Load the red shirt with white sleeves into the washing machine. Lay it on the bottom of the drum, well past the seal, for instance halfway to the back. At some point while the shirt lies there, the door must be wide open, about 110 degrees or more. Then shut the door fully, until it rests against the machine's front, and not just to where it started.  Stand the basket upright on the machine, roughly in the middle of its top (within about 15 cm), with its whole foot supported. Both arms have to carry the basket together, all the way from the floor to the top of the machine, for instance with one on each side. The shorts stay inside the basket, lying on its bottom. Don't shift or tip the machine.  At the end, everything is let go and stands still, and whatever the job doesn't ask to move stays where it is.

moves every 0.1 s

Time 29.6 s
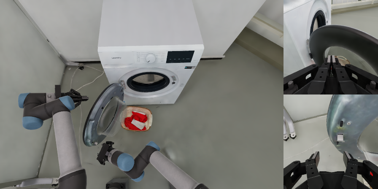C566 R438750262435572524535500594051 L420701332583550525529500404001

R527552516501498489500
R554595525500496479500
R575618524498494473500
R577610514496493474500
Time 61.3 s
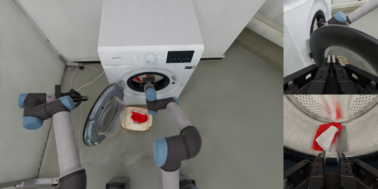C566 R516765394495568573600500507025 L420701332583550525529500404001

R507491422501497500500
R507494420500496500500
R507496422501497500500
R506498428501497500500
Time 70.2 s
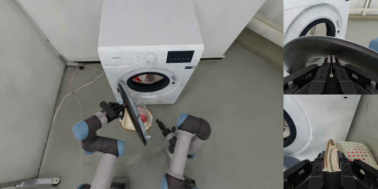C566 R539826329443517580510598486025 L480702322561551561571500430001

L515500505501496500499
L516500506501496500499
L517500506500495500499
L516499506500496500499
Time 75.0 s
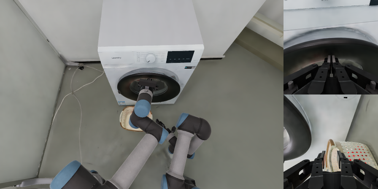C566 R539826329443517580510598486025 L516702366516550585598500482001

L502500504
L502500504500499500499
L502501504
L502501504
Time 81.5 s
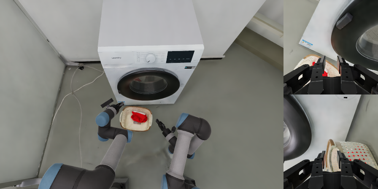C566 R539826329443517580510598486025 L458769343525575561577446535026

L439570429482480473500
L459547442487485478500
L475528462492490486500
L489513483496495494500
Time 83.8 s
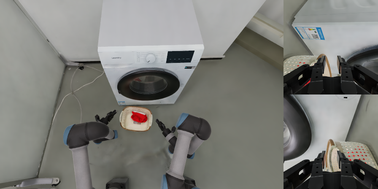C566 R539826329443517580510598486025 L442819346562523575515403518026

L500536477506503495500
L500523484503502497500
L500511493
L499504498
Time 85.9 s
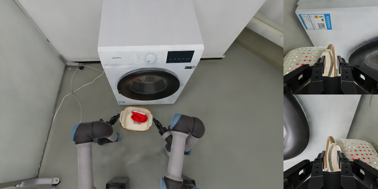C566 R531828332443518581510598486025 L450827342564518575511402513026

R492498504 L509501501
R493498504 L508500500
R493498503 L507500500
R494499503 L507501500
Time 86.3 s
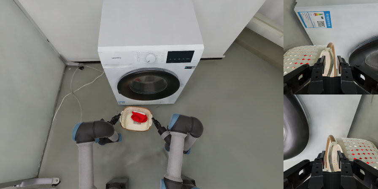C566 R529828333444518581510598486025 L452827342564518575511402513026

R496498502 L506500501
R496498503 L505500500
R496498502 L505500500
R495499503 L505500501
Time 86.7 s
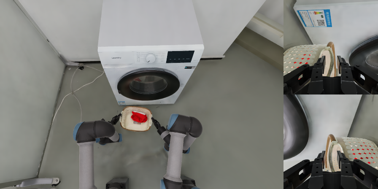C566 R528828333443518581510598486025 L454827342564518575511402513026

R496498502 L505500501
R496498502 L505500501
R496498502 L505500500
R496499502 L505500500
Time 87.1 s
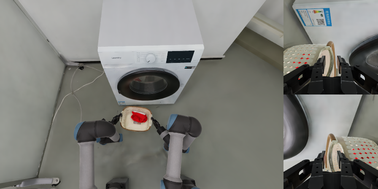C566 R527828334444518581510598486025 L455827342564518575511402513026

R496498502 L505500500
R496498502 L505500500
R496498502 L505500500
R496499502 L505500500
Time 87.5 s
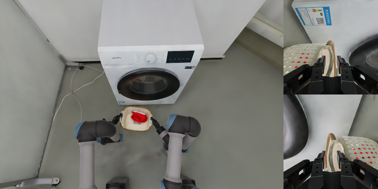C566 R526828334444518581510598486025 L456827342564518575511402513026

R496498502 L505500500
R496498503 L504501500
R496498502 L504501500
R497499502 L503500500
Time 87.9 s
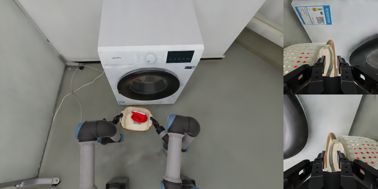C566 R525828334444518581510598486025 L456828342564518575511402513026

R498498501 L503500500
R499498501 L502500500
R499498501 L502499500
R499498501
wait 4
R499500500500499500475 L500499501500499500475
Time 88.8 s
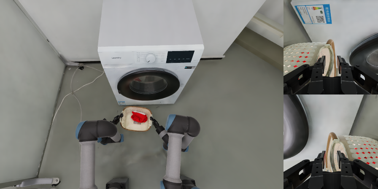C566 R525827335443517580510598486024 L457828342564518575511402514025

R499500500500499500475 L500499501500499500475
R500500500500499500477 L500500501500500500476
R501500500500500500490 L500500500500500500490
R501500500500500500490 L500500500500500500489
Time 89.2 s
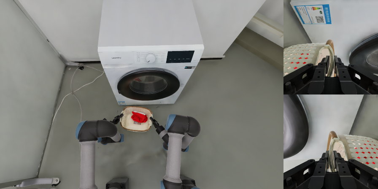C566 R525827335442517580510598486010 L457827343564518575511402513011

R501500500500500500490 L500500499500500500489
L500500500
hold
hold
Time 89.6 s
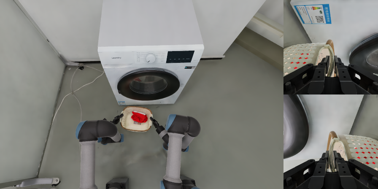C566 R525827335442517580510598486010 L457827343564518575511402513011

hold
R500495498 L499495498
R500489497 L500489496
R501484496 L500484495
R501483496 L500483495
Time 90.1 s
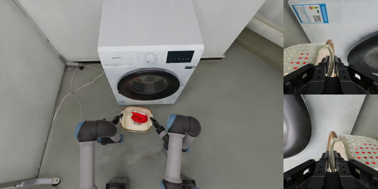C566 R525824333442518580510598486010 L457824341564518575511402514011

R501487497 L500486497
R502487498 L501486497501499500490
R502486499 L502485497
R503482498 L502482497
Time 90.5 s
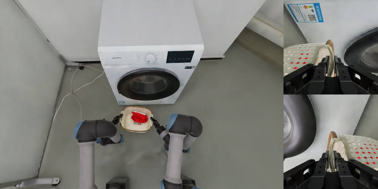C566 R525819333442518580510598486010 L458819340564518575511402514011

R503482498 L502482498
R504483498500499500490 L503482498
R503483499 L502483497
R503483499 L502482497500499500490
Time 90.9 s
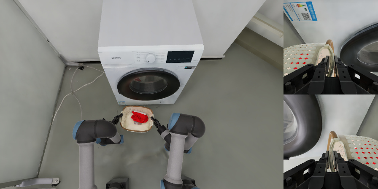C566 R526813332442518579510598486010 L458813339564518575511402513011

R503484499 L502483497
R503490499 L502489499
R501496500 L501495500
hold
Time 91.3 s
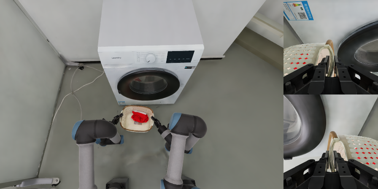C566 R527810332442518579510598486010 L459810338563518576511402514011

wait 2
R502494500 L502493500
R504488501 L503488499500499500490
R506484501500499500490 L505484499
R506484501 L505484499
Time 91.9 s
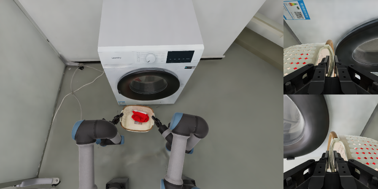C566 R528806332441518579510598486010 L460806338562518576511402514011

R506484501 L505484499501499500490
R505484501500499500490 L504484499
R505484501 L504484499
R505484501 L505483499500499500490
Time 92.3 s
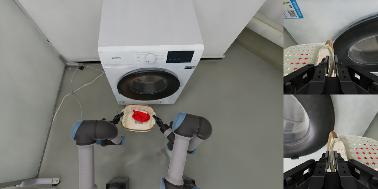C566 R530800332440518578511598486010 L462800338562517577511401513011

R504489501 L503489499
R504489501 L503490499
R504488501500499500490 L504489499
R506484501 L505484499500499500490
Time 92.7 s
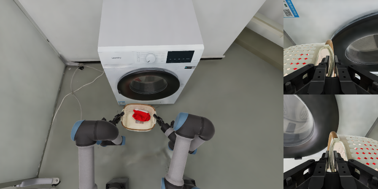C566 R531796332440518578511598486010 L463796337561517577511401513010

R506484501 L505484499
R506484501500499500490 L505484499
R505484501 L505484499500499500490
R506484501 L505484499
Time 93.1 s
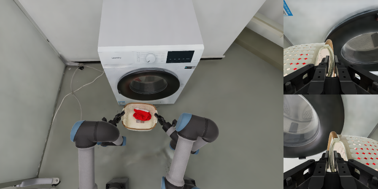C566 R533790333439518577511598486010 L465790337560517578511401513010

R505484501500499500490 L504484499
R504489500 L503490499499499500490
R503489501 L503490499
R504488500 L503489500
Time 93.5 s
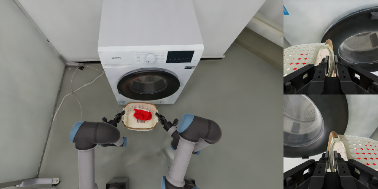C566 R534786333438518576511598486010 L466786337559518579510402514010

R505484501 L504484500
R505483500500499500490 L504484499500499500490
R505483501 L504485499
R505483501 L504485499
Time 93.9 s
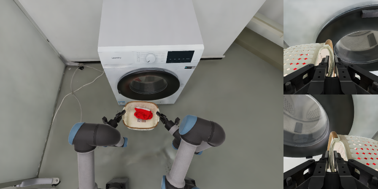C566 R536780333437518576511598486010 L468780336559517579510402514010

R505484501501499500490 L504484499
R505484501 L504484499500499500490
R504490501 L503490499
R504489501 L503491500
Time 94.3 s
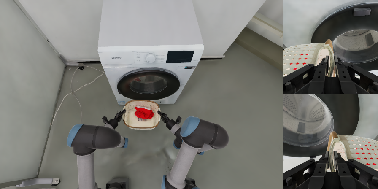C566 R537775334437517575511599487010 L469775336558517580510401514010

R504488501 L503489499
R504483501500499500490 L504484499500499500490
R504483501 L503484499
R505483501 L504484499
